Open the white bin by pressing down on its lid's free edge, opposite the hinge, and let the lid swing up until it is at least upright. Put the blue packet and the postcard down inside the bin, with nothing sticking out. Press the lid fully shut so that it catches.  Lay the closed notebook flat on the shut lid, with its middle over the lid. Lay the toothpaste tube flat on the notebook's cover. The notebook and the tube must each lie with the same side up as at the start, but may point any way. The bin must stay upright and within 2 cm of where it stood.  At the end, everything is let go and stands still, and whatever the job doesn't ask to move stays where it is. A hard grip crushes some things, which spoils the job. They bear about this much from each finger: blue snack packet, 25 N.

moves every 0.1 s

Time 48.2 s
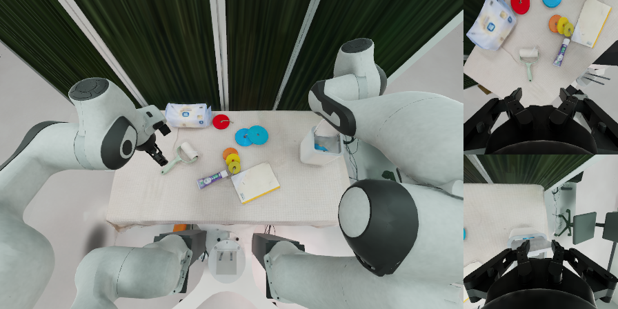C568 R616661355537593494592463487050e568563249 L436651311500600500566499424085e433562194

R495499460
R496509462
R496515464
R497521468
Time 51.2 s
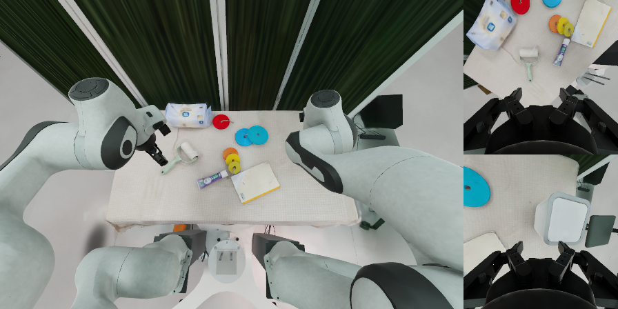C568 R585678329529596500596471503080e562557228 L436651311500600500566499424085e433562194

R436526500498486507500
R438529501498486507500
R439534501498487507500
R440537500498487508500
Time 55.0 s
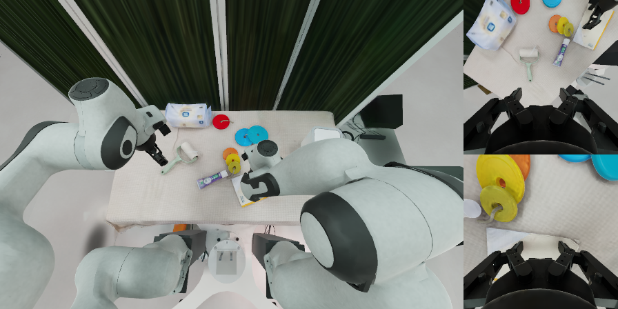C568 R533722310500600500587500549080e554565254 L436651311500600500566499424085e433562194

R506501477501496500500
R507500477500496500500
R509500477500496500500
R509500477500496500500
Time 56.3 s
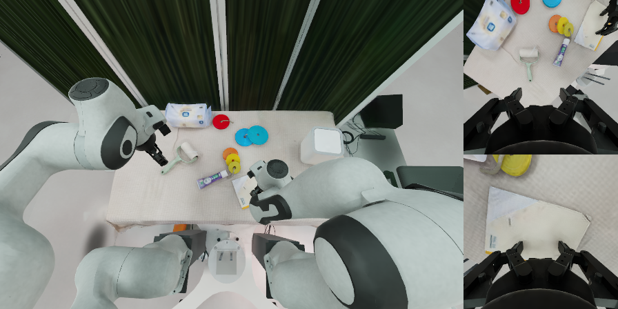C568 R539722294500600500581500559080e556562246 L436651311500600500566499424085e433562194

hold
hold
hold
R500496500
R500492500
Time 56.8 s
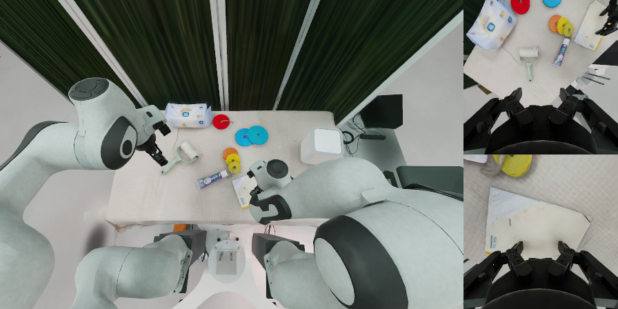C568 R539721294500600500581500559080e556562246 L436651311500600500566499424085e433562194

R498491507500502500500
R496493514500504500500
R493498524500507500500
R491501528499508500500
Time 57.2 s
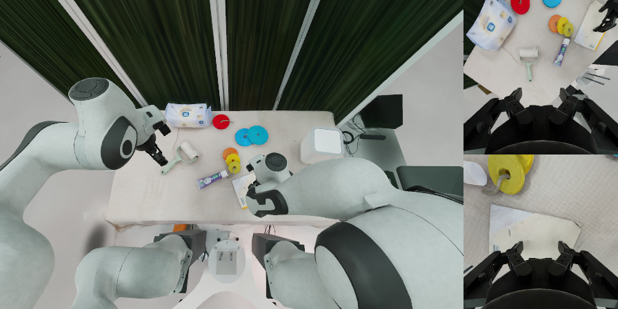C568 R537719301500600501585500552080e556562245 L436651311500600500566499424085e433562194

R490502530499508500500
R490502530499508500500
R491501529500509500500
R491501529500509500500
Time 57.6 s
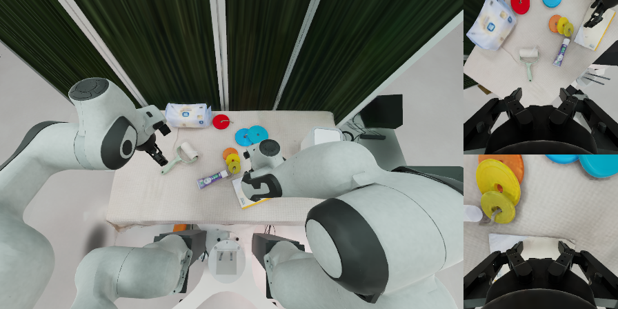C568 R533720313500600500591500541080e555565253 L436651311500600500566499424085e433562194

R492502524500506500500
R494504519499505499500
R497507508
R499510502
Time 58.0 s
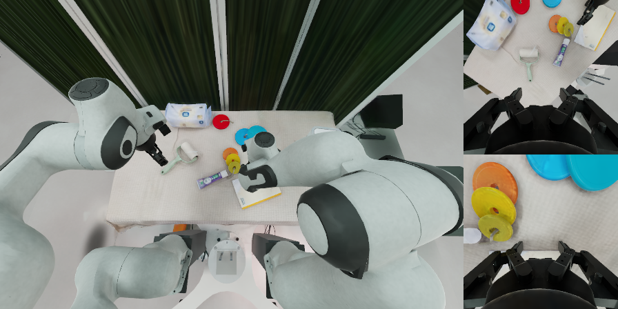C568 R531722319500600500594500535080e554567258 L436651311500600500566499424085e433562194

R500507499
R500502500
R502498496
R503498491
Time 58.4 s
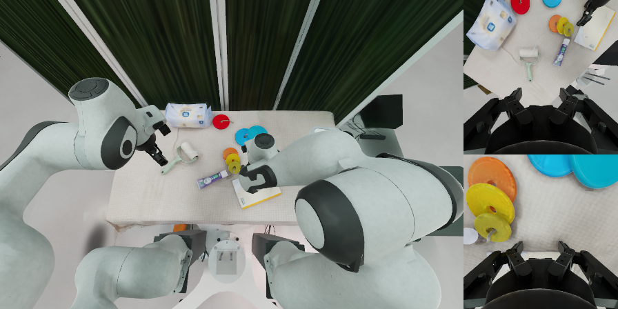C568 R531723319500600500594500535080e554568259 L436651311500600500566499424085e433562194

R504499481500496500500
R502499477501493501500
R503499472500492501500
R504498473500492500500
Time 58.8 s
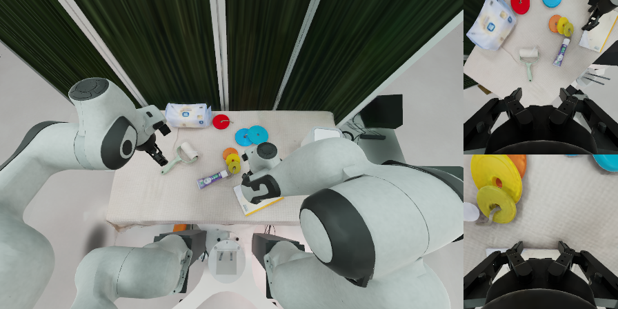C568 R532723309500600500590500544080e554566255 L436651311500600500566499424085e433562194

R506498475500492500500
R506498475500492500500
R508500475500493500500
R508499475500492500500
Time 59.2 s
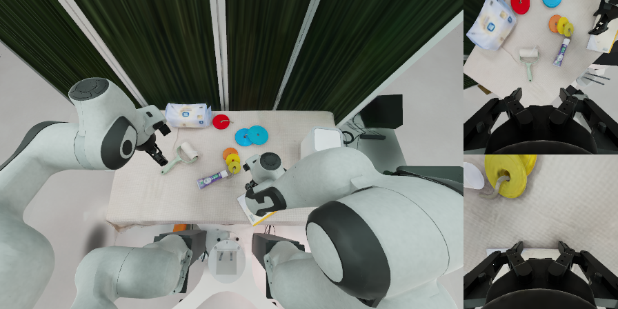C568 R535723299500600500584500554080e555564251 L436651311500600500566499424085e433562194

R508499479501493500500
R509499482500494500500
R505499491
R502499497
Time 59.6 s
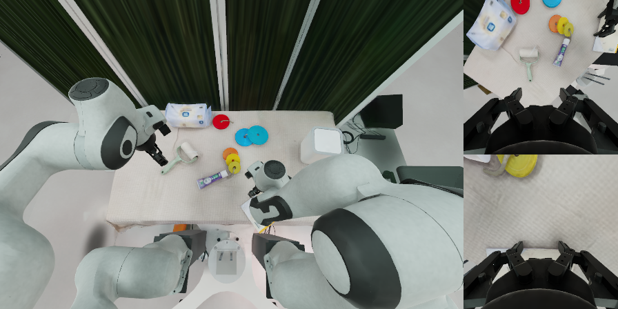C568 R537723293500600500580500560080e556563248 L436651311500600500566499424085e433562194

hold
hold
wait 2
R500495502
R499491504
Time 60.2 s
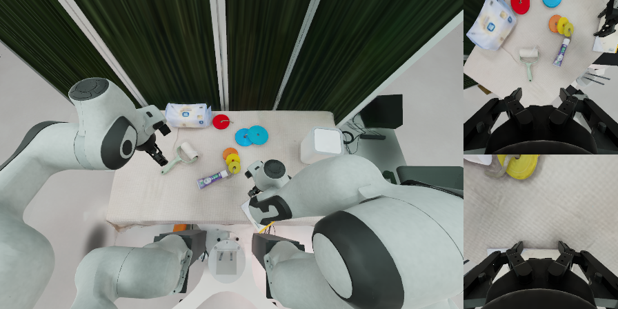C568 R537722294500600500580500560080e556562247 L436651311500600500566499424085e433562194

R498489502500501498470
R497491499500502497470
R494494493500505492474
R494495490499507488483
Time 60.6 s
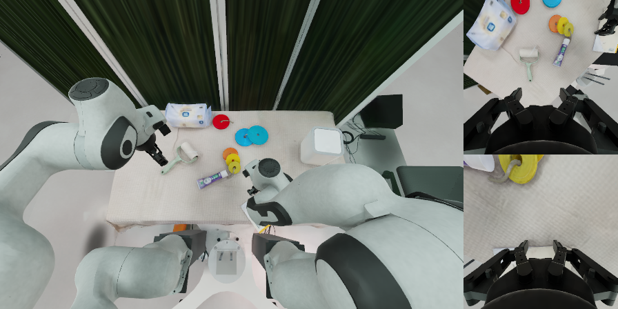C568 R535719293507600499583494555053e554560241 L436651311500600500566499424085e433562194

R491493482500509481493
R489490478501511478500
R488486463504513473500
R487484453506515470500
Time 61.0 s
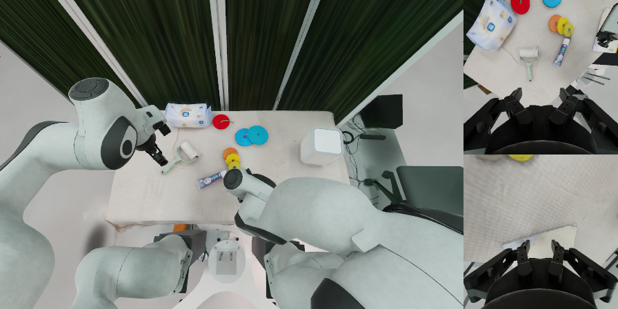C568 R532714280540592498584464540050e549559234 L436651311500600500566499424085e433562194

R490484442511516470500
R491486437514515473500
R497495438514514478500
R499500442514513481500
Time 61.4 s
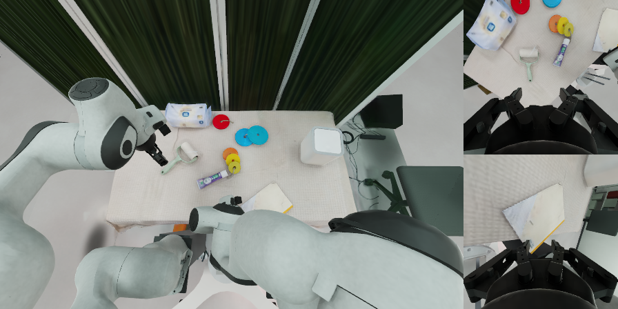C568 R530710255570571502570430512050e541560231 L436651311500600500566499424085e433562194

R498506463510509488500
R499508478506505493500
R499505495503503498500
hold
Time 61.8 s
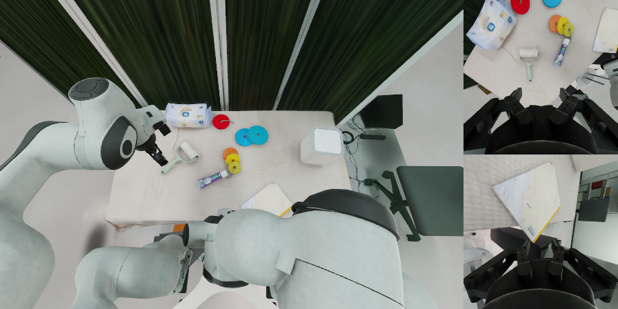C568 R530712246577564502564423501050e534563237 L436651311500600500566499424085e433562194

R499500502
hold
hold
hold
hold
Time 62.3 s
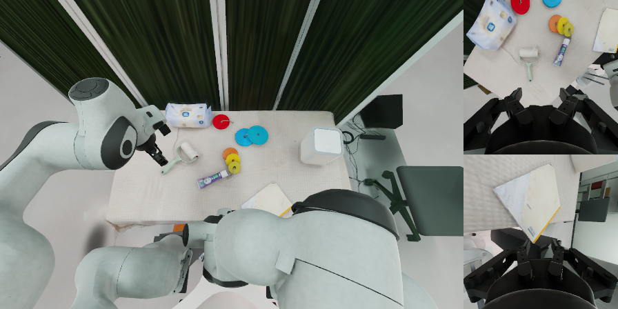C568 R530712246577564502564423501050e534564238 L436651311500600500566499424085e433562194

R500508500
R500515500
R503525499
R505527500
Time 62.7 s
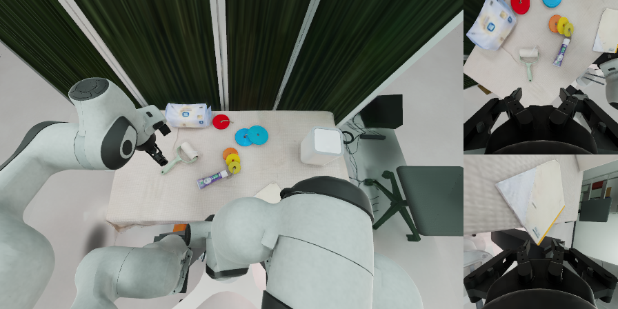C568 R531718246577564502564423501050e530567243 L436651311500600500566499424085e433562194

R512520500
R518512500
R517501501
R512496501
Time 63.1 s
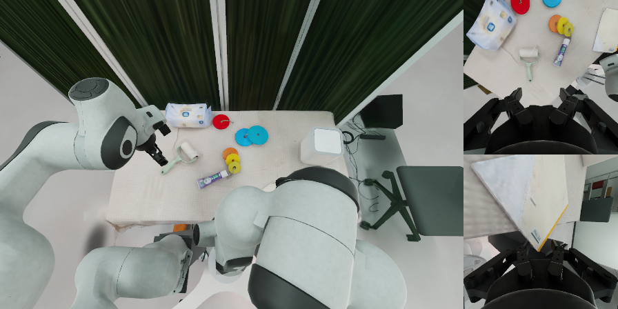C568 R537722246577564502564423501050e528570248 L436651311500600500566499424085e433562194

R503489501500500495500
R499486499499500490500
R495485498499500486480
R494487499500500485480
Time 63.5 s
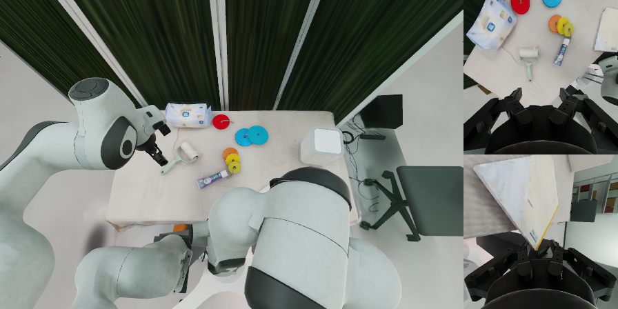C568 R538717247585552503552415501041e526571249 L436651311500600500566499424085e433562194

R497488499500500484484
R496491498500501484493
R495493499500501484470
R495493500500500484470
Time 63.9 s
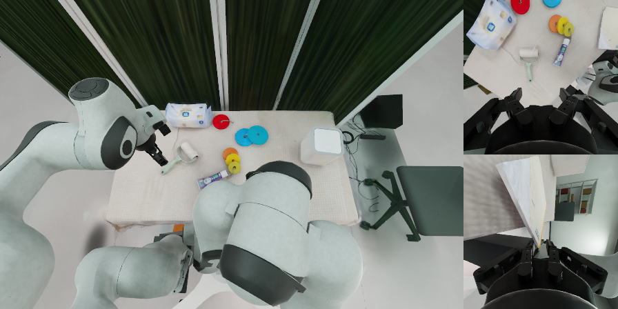C568 R537713247595532503532405501022e517580254 L436651311500600500566499424085e433562194

R496496499500500487473
R497498499500501490483
R498499499500501495492
R499499500500501498492
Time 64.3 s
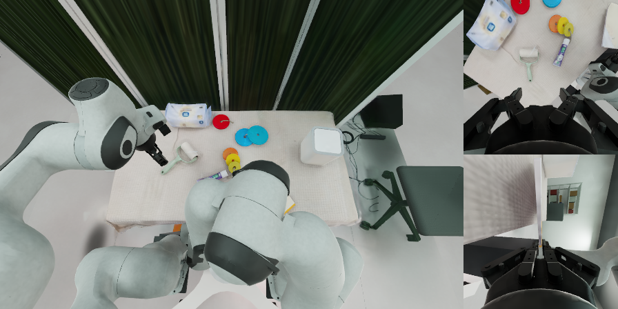C568 R536712247598520503520402501008e512586257 L436651311500600500566499424085e433562194

R499499499500500500492
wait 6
R501491503
R502483506
R509465518502502498492
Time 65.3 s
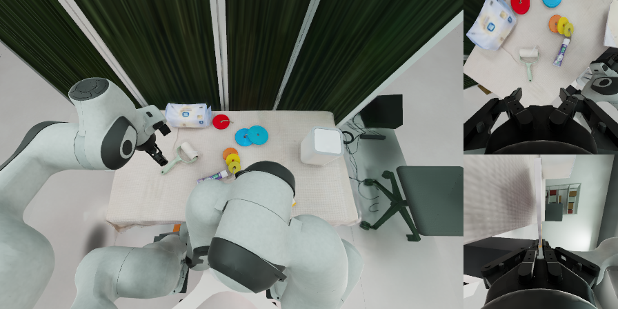C568 R536707249598520503520402500008e515582255 L436651311500600500566499424085e433562194

R516454527503503496492
R525450538504505494492
R529454543504506493492
R533459546504506491492
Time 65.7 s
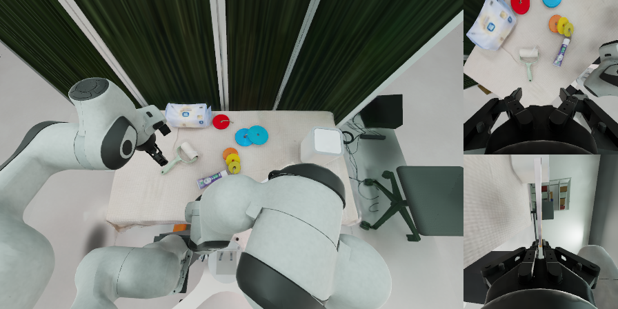C568 R546687264599510496510401493008e527572251 L436651311500600500566499424085e433562194

R534463548504506491492
R535468551503507492492
R536471552502507493492
R538479556500507494492
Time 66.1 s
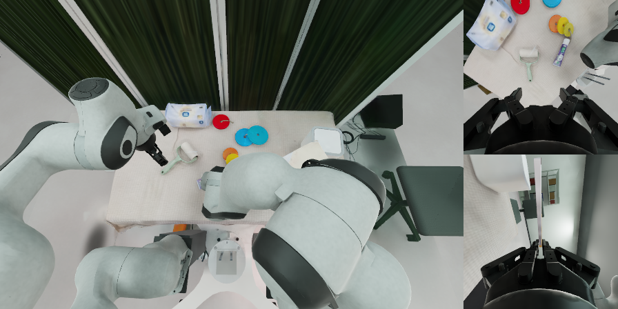C568 R561673284599500486498401488008e535570254 L436651311500600500566499424085e433562194

R539485557498506496492
R539494558496506498492
R540498558494506499492
R539503555494505500492
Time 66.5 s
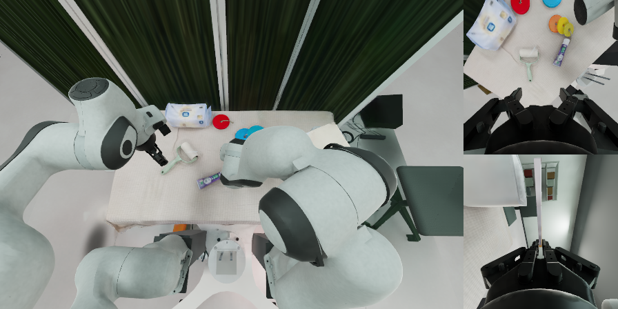C568 R578670307597496476495400495008e540574263 L436651311500600500566499424085e433562194

R538507551494504502492
R528509534495502502492
R519508520497501501492
R506505506
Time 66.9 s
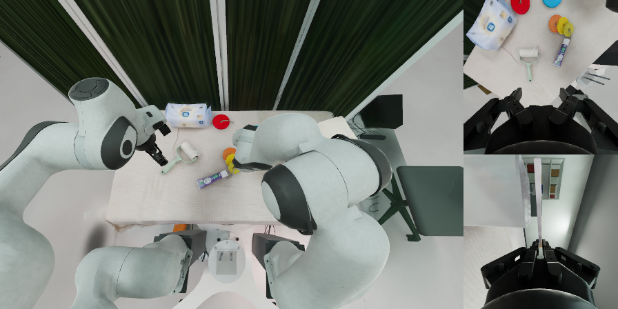C568 R588673319596497473497400501008e543579271 L436651311500600500566499424085e433562194

R501502504
R501500502
hold
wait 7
R501504499
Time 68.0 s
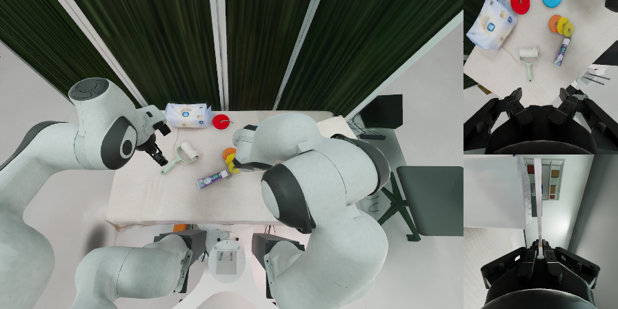C568 R589674319596497473497400501008e543580271 L436651311500600500566499424085e433562194

R503509498
R505514496
R506516495
R504512497
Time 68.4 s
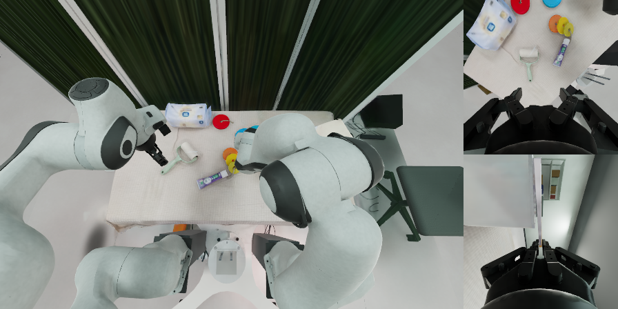C568 R590679318596496473497400501008e542582273 L436651311500600500566499424085e433562194

R501508499
R499503501501500500527
R499501501500500500527
R500500500500500500526
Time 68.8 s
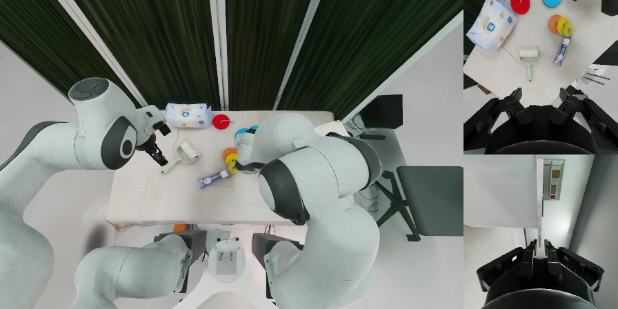C568 R591680318596496474497400501023e542582274 L436651311500600500566499424085e433562194

R500500499500500500517
R500500499500500500507
hold
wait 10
R491500503
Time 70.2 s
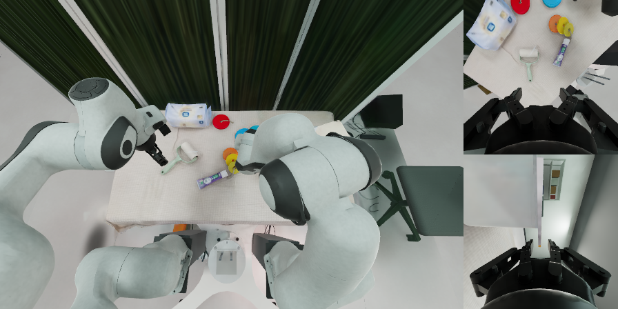C568 R590680318596497474497400501035e542583274 L436651311500600500566499424085e433562194

R482501505
R472500506501501500525
R470499504502501501525
R461495492511503508522
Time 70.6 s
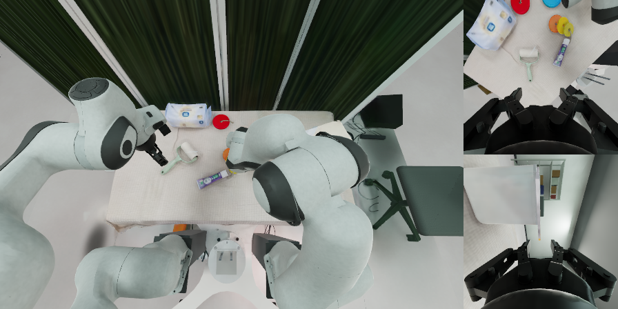C568 R579680319596500473499400497051e539582272 L436651311500600500566499424085e433562194

R453491480519504514513
R441491472523504522500
R437496470524504525500
R434508474523506528500
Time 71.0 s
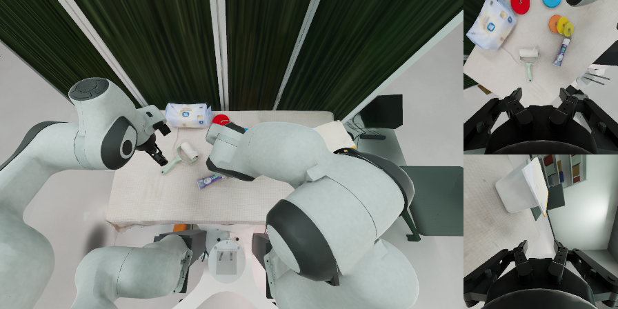C568 R554678309588539473529411464060e542569256 L436651311500600500566499424085e433562194

R434510478520507528500
R432516485518509530500
R432519488517510530500
R433524494515512530500
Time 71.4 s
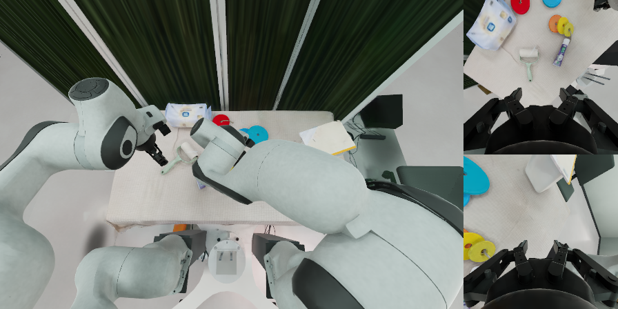C568 R526684304559578479554443438060e546562241 L436651311500600500566499424085e433562194

R433527497514514529500
R434531503514517528500
R435533507514518527500
R441536510513518524500
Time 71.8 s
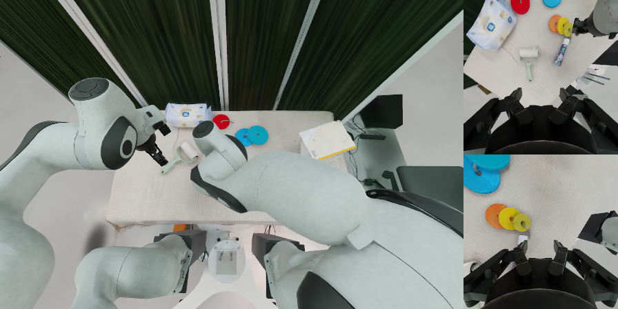C568 R498696305519598488551480416060e546561240 L436651311500600500566499424085e433562194

R445538513514517521500
R464531511510512513500
R479522507507507507500
R494508504503503502500
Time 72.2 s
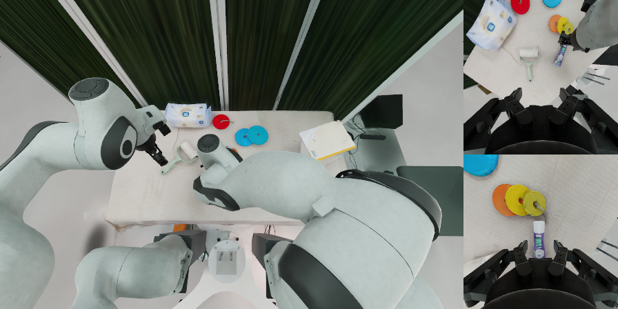C568 R485707308501600499539499408060e542564247 L436651311500600500566499424085e433562194

R497501504
hold
hold
hold
hold
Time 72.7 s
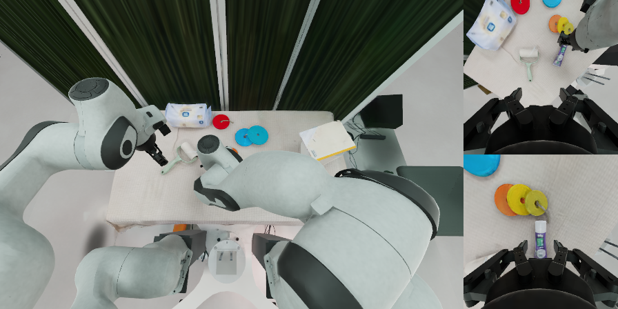C568 R485707309500600500539500408060e542564247 L436651311500600500566499424085e433562194

R500500500501501499500
R500501500503502498500
R500501497506505494500
R501500494509508492500
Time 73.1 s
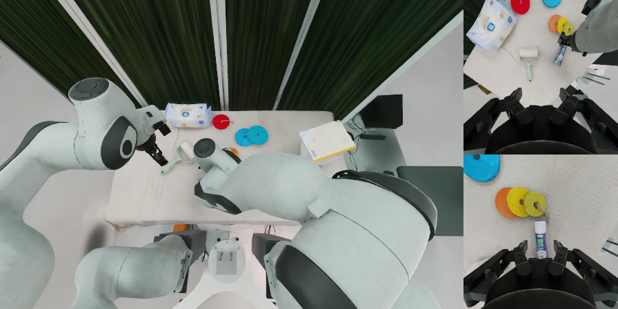C568 R485707308505600505534503406060e541564245 L436651311500600500566499424085e433562194

R502497484510512492500
R504494477510515494500
R511486463509520500500
R515480455508524505500
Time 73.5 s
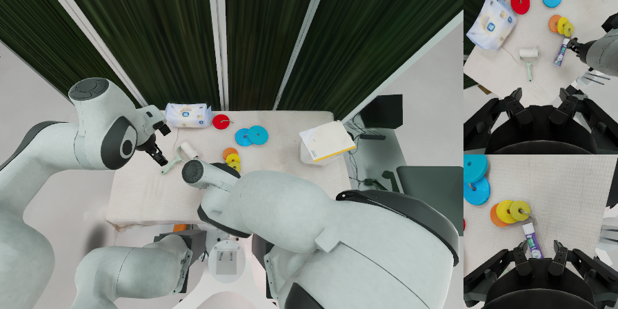C568 R487704297513598515509514401060e543561236 L436651311500600500566499424085e433562194

R522482448504525509500
R524490447499526512500
R520507455493521511500
R517517462489516509500
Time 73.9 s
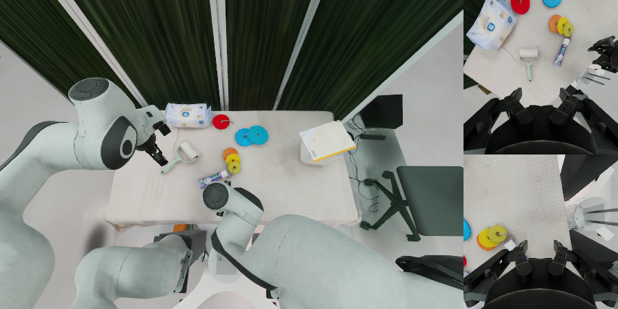C568 R497702277504600509473509404060e554557220 L436651311500600500566499424085e433562194

R508520478490509505500
R503516489493503503500
R500508497497501501500
R499503499
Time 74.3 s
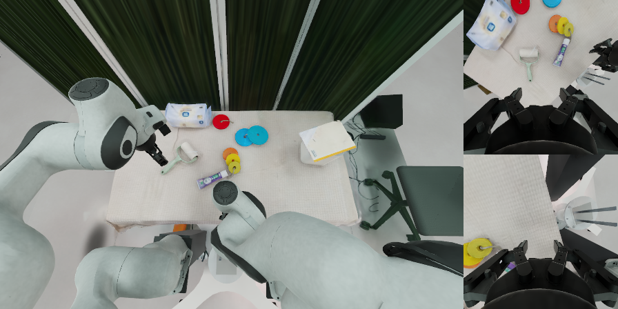C568 R498707272501600500468500405060e553557223 L436651311500600500566499424085e433562194

R499499501
hold
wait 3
R497503501496500501500
R494506501492500501500
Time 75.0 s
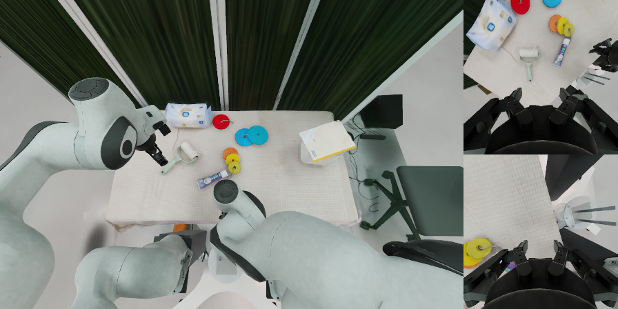C568 R498707272500600497467497405060e551558225 L436651311500600500566499424085e433562194

R487514506482498498500
R482519511474496495500
R492515517482492488500
R506508520495487482500
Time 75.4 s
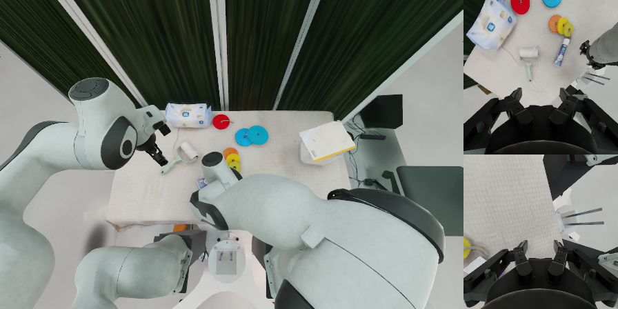C568 R495714277513595472474476406060e539562238 L436651311500600500566499424085e433562194

R526495504512483477500
R532488493518482477500
R539483477521483481500
R543480463518486484500
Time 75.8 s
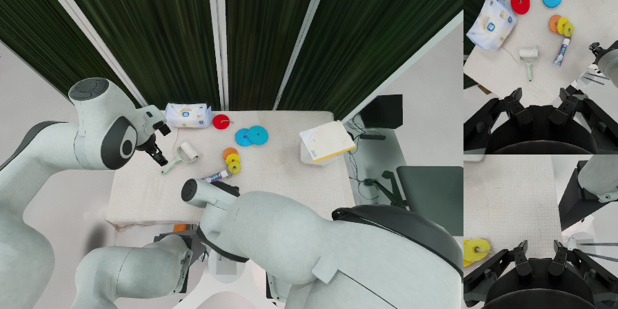C568 R509709272545589501495503400060e543560231 L436651311500600500566499424085e433562194

R537484451508489492500
R532488447499491497500
R521498462493496501500
R514504477493498502500
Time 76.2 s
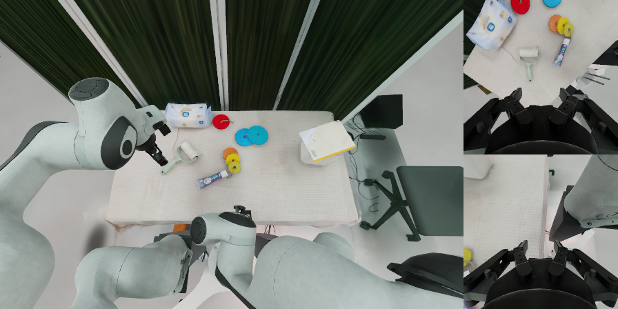C568 R521705254548588506507503400060e557557218 L436651311500600500566499424085e433562194

R503506493495499502500
R500503499
R499500501
hold
